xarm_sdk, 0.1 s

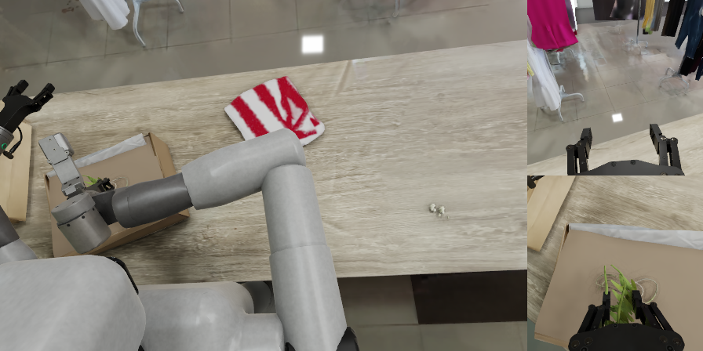R 304 250 200, 43 50 -76, 52 -82 -25, 28. L 563 412 226, 93 -25 -27, -25 -97 5, 72. Camera 124 -220 865, 26 11 -96, -3 -99 -12
right.set_servo_cartesian([304.1, 249.8, 199.7, -162.0, -37.2, 21.0])
right.set_gripper_position(327)
left.set_servo_cartesian([562.6, 412.0, 226.1, 170.4, -74.0, -4.9])
left.set_gripper_position(850)

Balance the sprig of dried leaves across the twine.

right.set_servo_cartesian([314.8, 257.1, 184.9, -162.2, -37.2, 21.1])
right.set_gripper_position(312)
left.set_servo_cartesian([562.7, 411.9, 226.1, 170.4, -74.0, -5.0])
